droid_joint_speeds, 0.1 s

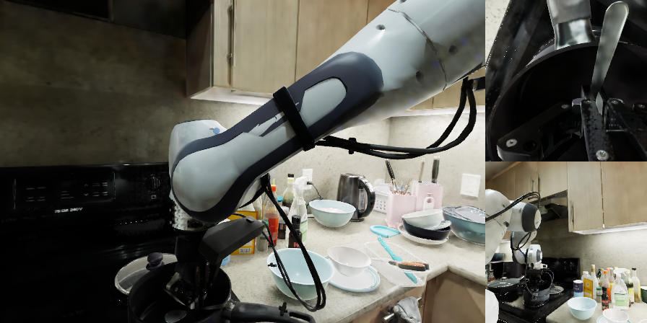R joints 18 30 16 -97 -10 126 9, 573 354 116, 0 -1 -100, -50 87 -1, 9. Camera 175 467 442, 89 -45 -11, -45 -89 3

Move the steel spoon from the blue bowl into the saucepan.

[0.00, 0.00, 0.00, 0.00, 0.00, 0.00, 0.00, 0.97]
